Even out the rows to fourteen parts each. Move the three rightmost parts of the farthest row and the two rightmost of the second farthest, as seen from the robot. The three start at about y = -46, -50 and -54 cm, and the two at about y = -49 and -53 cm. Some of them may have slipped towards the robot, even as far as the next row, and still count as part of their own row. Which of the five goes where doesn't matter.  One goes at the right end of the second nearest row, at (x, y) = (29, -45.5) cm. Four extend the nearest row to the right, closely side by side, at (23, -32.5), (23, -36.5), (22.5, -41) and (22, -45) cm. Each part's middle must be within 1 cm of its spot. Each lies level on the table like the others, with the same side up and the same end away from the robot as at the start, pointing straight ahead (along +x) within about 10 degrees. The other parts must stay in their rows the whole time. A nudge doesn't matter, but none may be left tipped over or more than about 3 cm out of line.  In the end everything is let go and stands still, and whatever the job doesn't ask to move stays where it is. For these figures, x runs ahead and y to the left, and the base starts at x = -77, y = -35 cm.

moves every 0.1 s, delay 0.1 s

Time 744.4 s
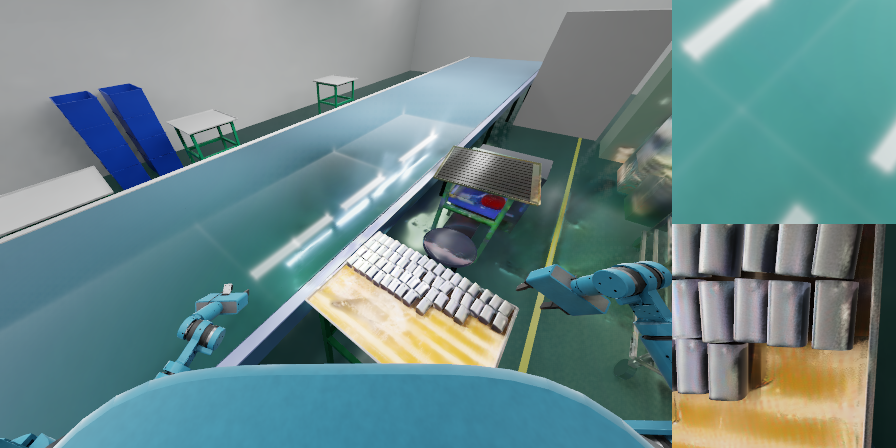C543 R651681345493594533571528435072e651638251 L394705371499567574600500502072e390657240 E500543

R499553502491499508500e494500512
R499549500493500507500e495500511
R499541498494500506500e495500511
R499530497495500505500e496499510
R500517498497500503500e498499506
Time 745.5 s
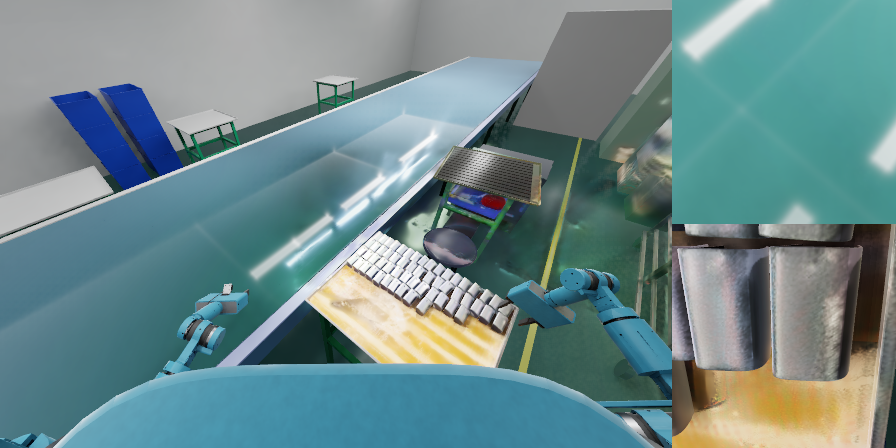C543 R650707345480596520568528432067e648639257 L394705371499567574600500501072e390657240 E500543

R499505500500500499475
R499506500500500499487
R499506500
R499503499
R500502499
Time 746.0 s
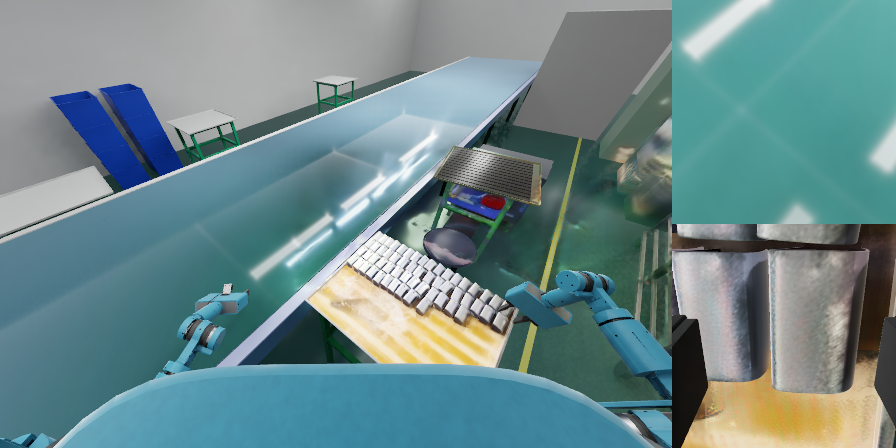C543 R650709345480596520568528432049e647639257 L394705371499567574600500501072e390657240 E500543

R500504500
R500504500
R500503500
R500503500
R500502500
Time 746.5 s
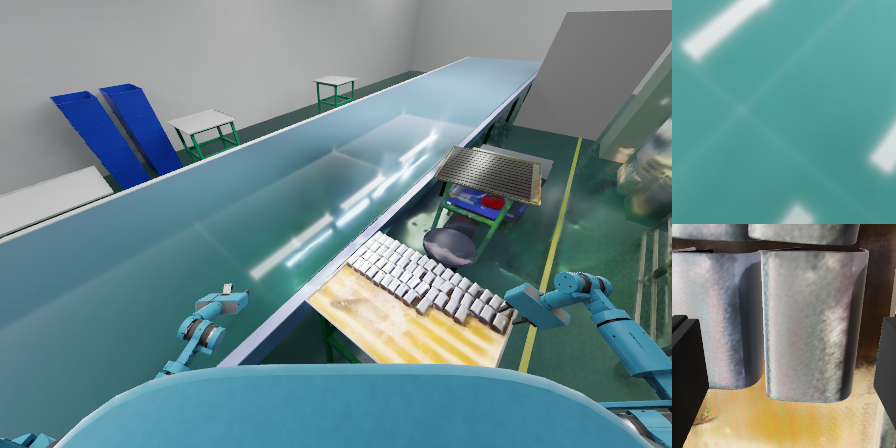C543 R650711345480596520568528432049e647639257 L394705371499567574600500501072e390657240 E500543

R500502499
R500502499
R500502500
R500502500
R500502500
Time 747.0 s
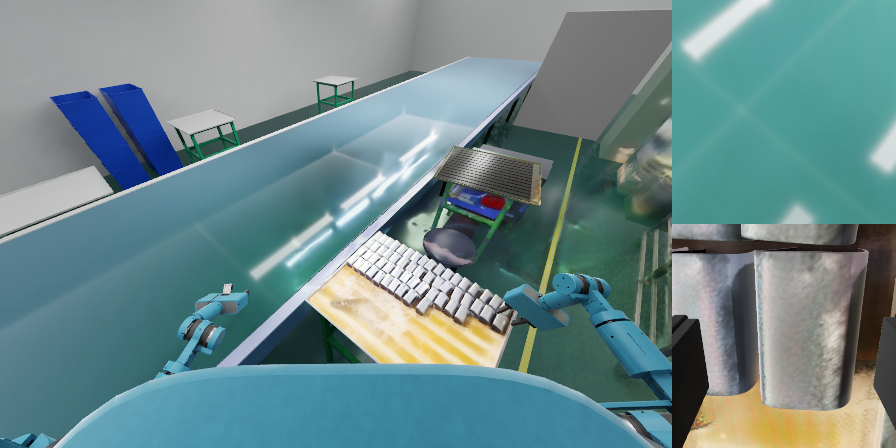C543 R649713345480596520568528432049e646640257 L394705371499567574600500501072e390657240 E500543

hold
R500502500
R500502500
R500502500
R500502500
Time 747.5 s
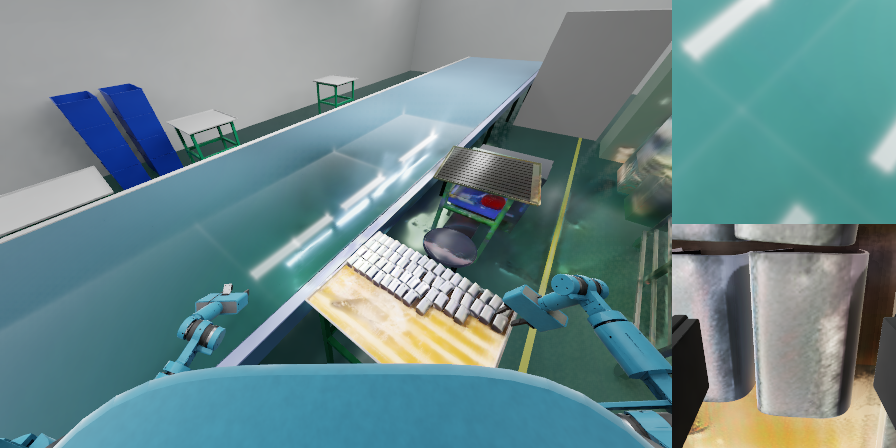C543 R649714345480596520568528432049e646640257 L394705371499567574600500501072e390657240 E500543

hold
hold
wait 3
R500502500499501501500
R500505500
R500502501
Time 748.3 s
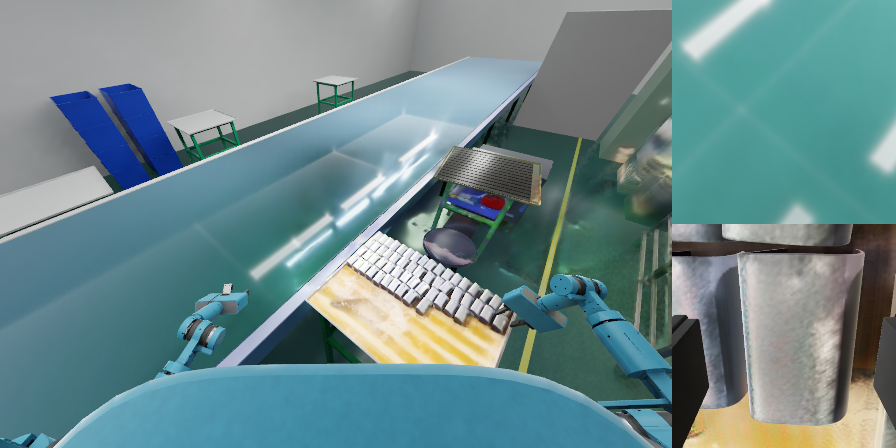C543 R650716345480596519567528431049e646640258 L394705371499567574600500501072e390657240 E500543

R500502500
R500504500
R500504500
R500503500
R500502500
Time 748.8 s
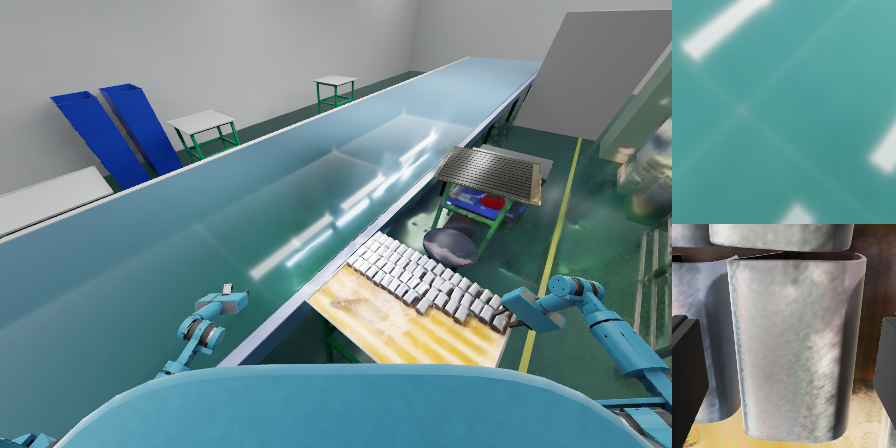C543 R650717345480596519567528431049e645640258 L394705371499567574600500501072e390657240 E500543

R500502500
R500502500
R500502500
R500502500
R500502500
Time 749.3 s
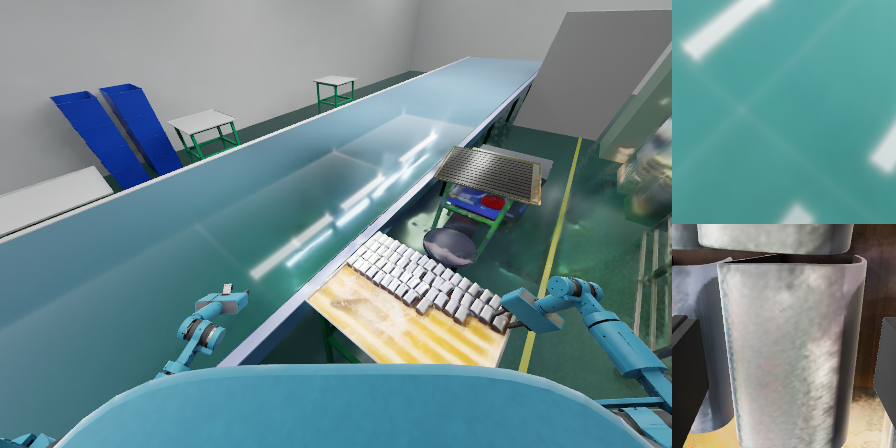C543 R650719345480596519567528431049e645640259 L394705371499567574600500501072e390657240 E500543

R500502500
R500502500
hold
R500501500
R500502500
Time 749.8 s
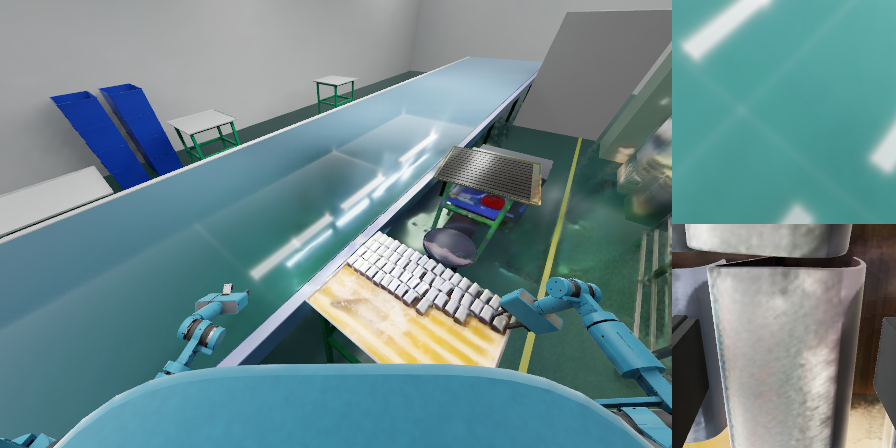C543 R650720345480596519567528431049e645640259 L394705371499567574600500501072e390657240 E500543

R500502500
R500502500
hold
hold
hold
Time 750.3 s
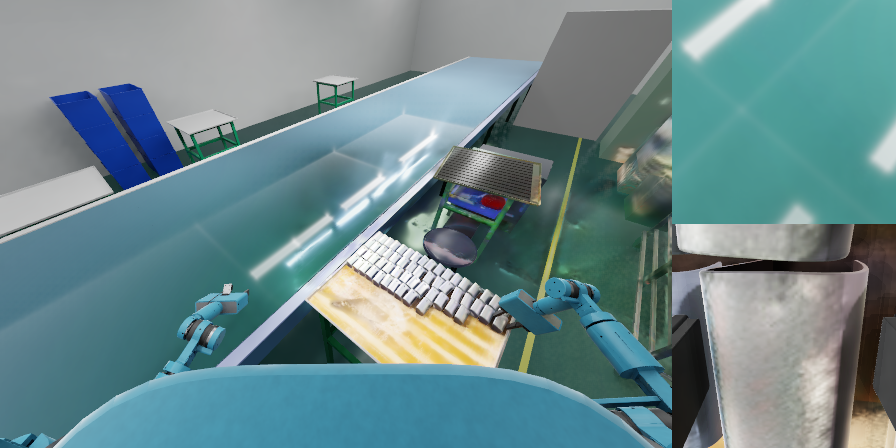C543 R649721345480596519567528431049e644640259 L394705371499567574600500501072e390657240 E500543

hold
R500499500500500500495
R500499500500500500495
R500500500500500500494
R500499500500500500494
R500499500500500500494
R500500500500500500494
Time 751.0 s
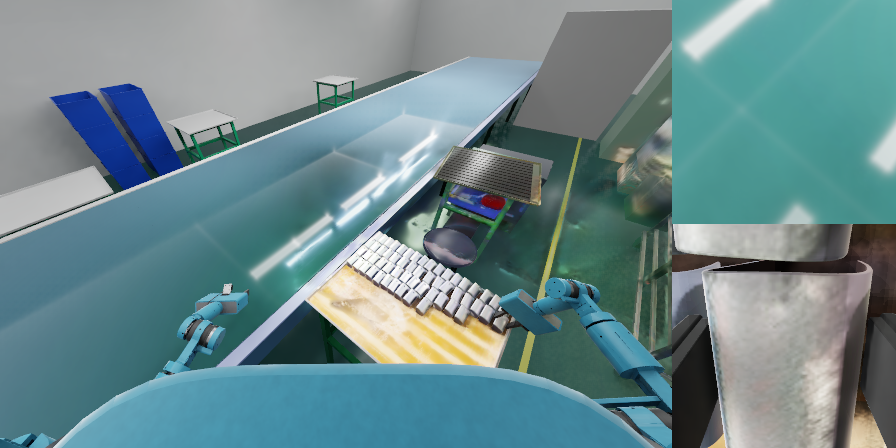C543 R650721345480596519567528431040e644640259 L394705371499567574600500501072e390657240 E500543

R500499500500500500494
R500499500500500500495
R500500500500500500495
R502494499500500500507
R504487498
R503473499
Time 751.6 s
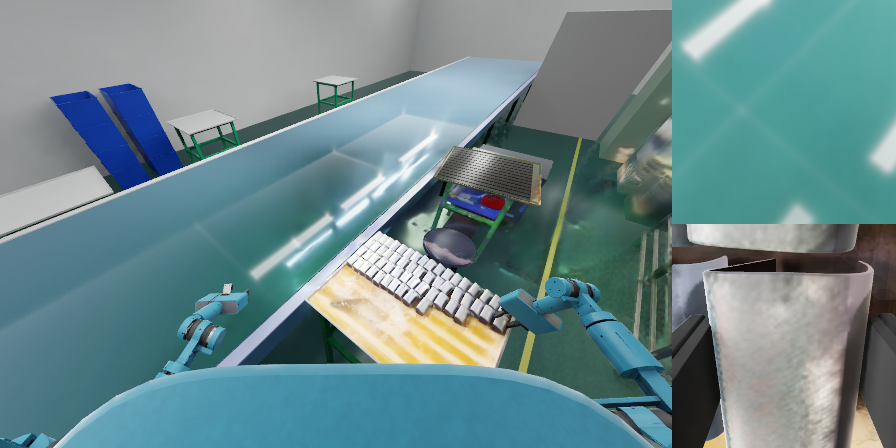C543 R650719345480596519568528432040e645640259 L394705371499567574600500502072e390657240 E500543

R502460500
R489457503
R475457506
R483475505
R496494502
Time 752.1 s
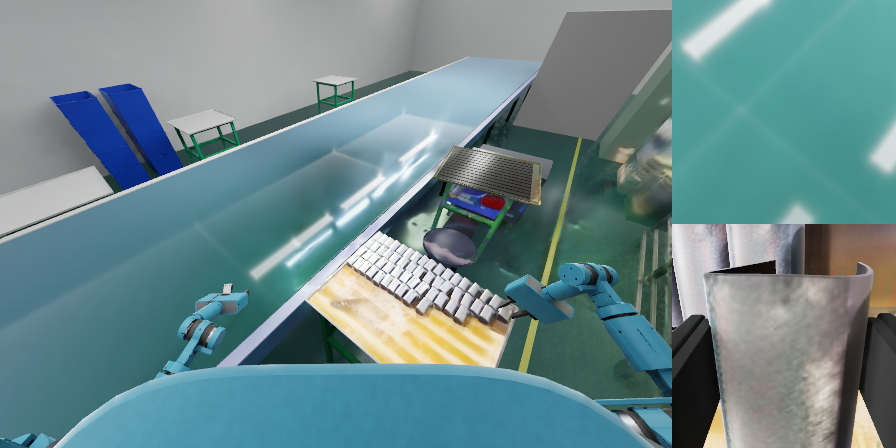C543 R644699346480596519567528431040e646639259 L394705371499567574600500502072e390657240 E500543

hold
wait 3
R471510505e485507506
R405528515498498499500e449522516
R354531519499495500500e423528522
R374516515502495502500e434520514
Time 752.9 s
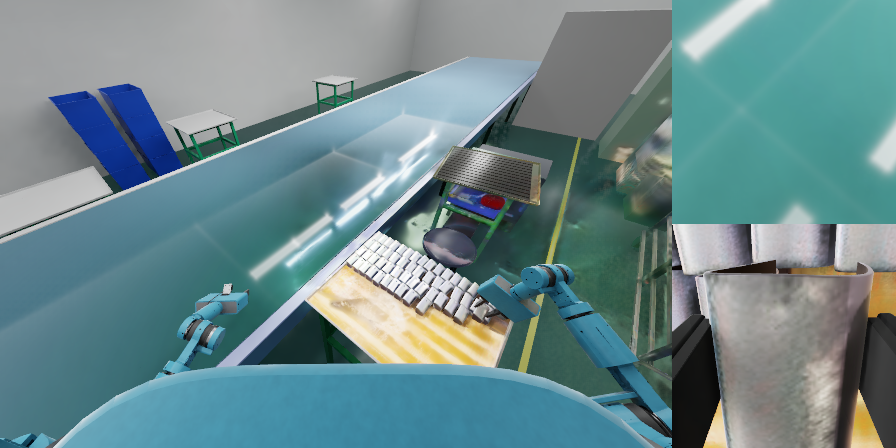C543 R609708352481597517569526432040e634644263 L394705371499567574600500502072e390657240 E500543

R444503505502497501500e471508504
R489499500
hold
hold
hold
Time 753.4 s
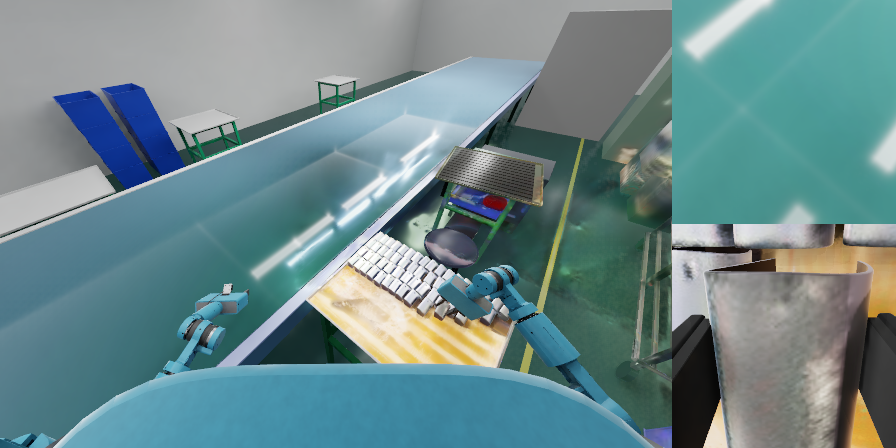C543 R594709353479596519570528435040e621648266 L394705371499567574600500501072e390657240 E500543

R497502501
R494504501
R493504501
R492505501500501500500
R492505502
R493504501
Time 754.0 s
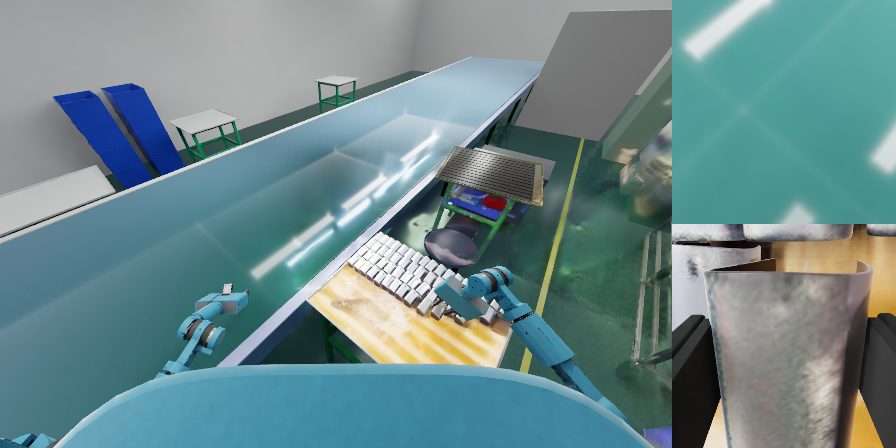C543 R591711354479596519570528434040e619649266 L394705371499567574600500501072e390657240 E500543

R495505502
R497507502
R498507501
R498506501
R498503501
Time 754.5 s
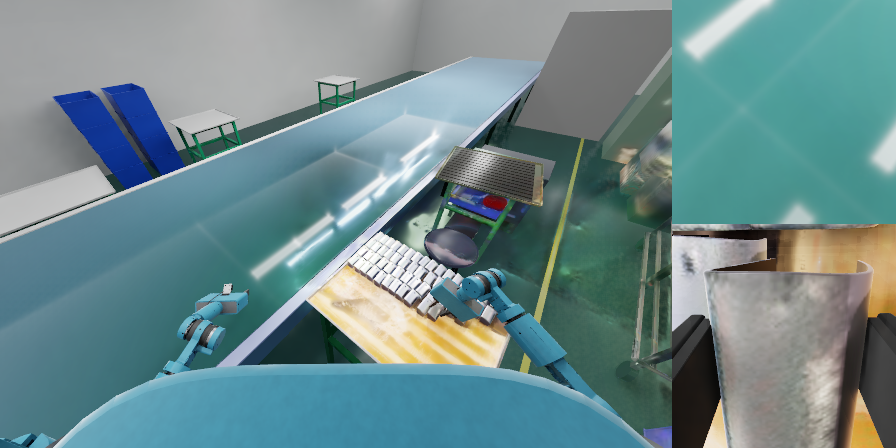C543 R589715354479596519569528434040e617649266 L394705371499567574600500501072e390657240 E500543

R499503500
R500504500
R500504500
R500504500
R500504500
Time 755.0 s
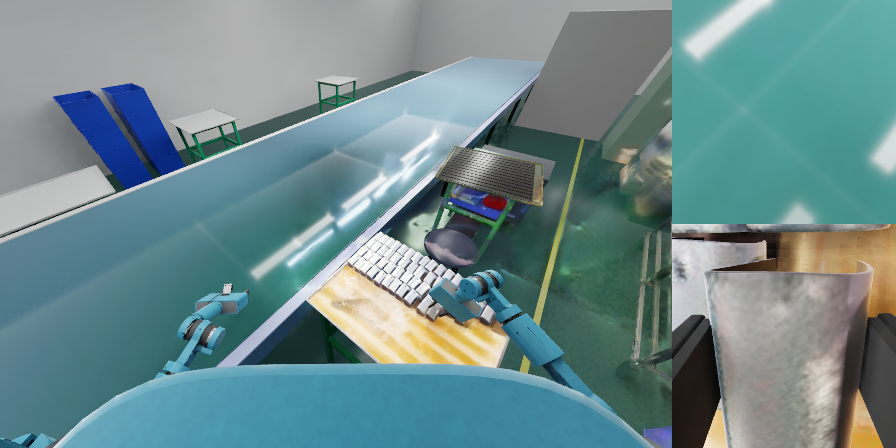C543 R589717355479596519569528434040e616649267 L394705371499567574600500501072e390657240 E500543

R500503500
R500502500
R500502500
R500502500
R500502499
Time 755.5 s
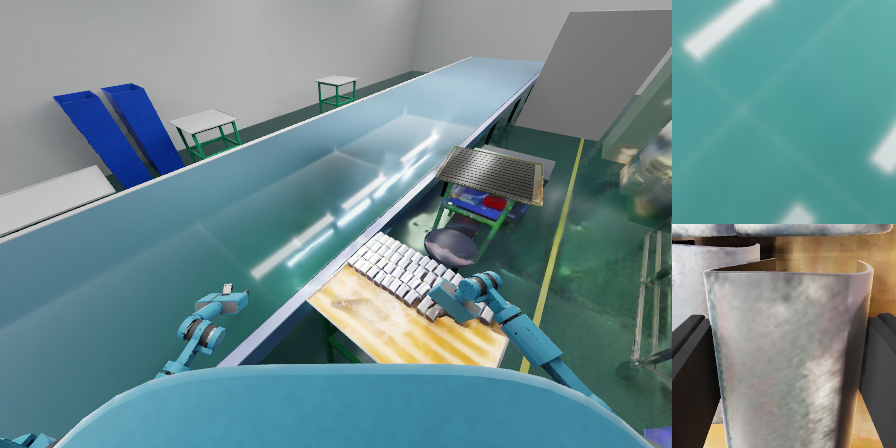C543 R589719355479596519569528434040e616649266 L394705371499567574600500501072e390657240 E500543

R500502499
R500502500
R500502500
R500502500
R500502500
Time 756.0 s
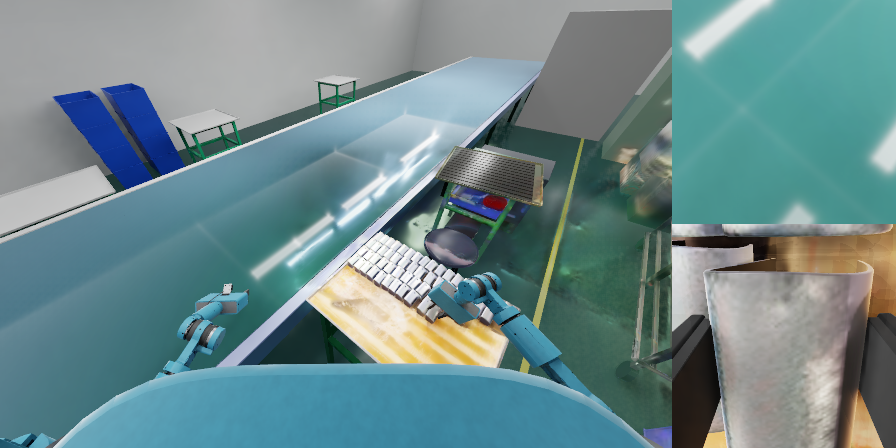C543 R589720355479596519569528434040e616649266 L394705371499567574600500501072e390657240 E500543

R500502500
R499501500
R500501500
R500501500
hold
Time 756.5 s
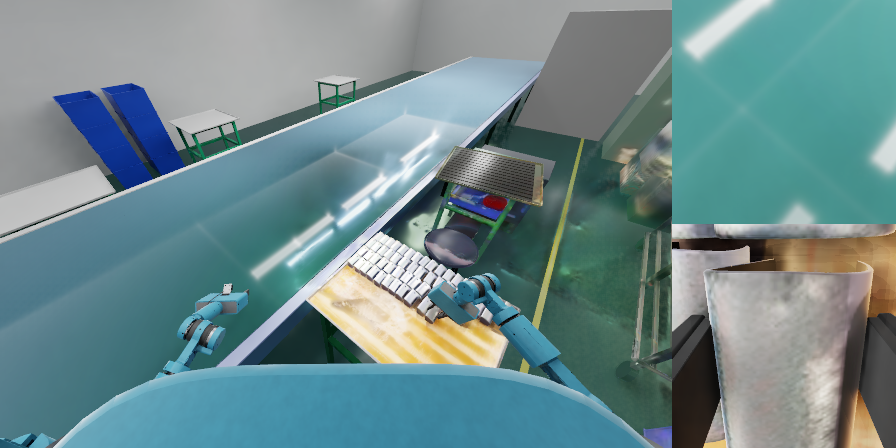C543 R589721355479596519569528434040e616649266 L394705371499567574600500501072e390657240 E500543

hold
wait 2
R501496499500500501514
R502493499500500501509
R502487500
R502482501
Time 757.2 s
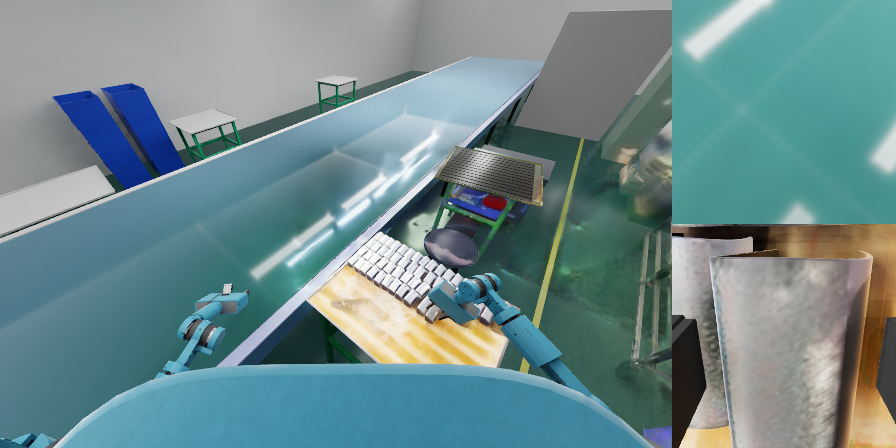C543 R589718354479596519570528434049e617649267 L394705371499567574600500501072e390657240 E500543

R504475502
R506469503
R508467505
R510467505
R507482503
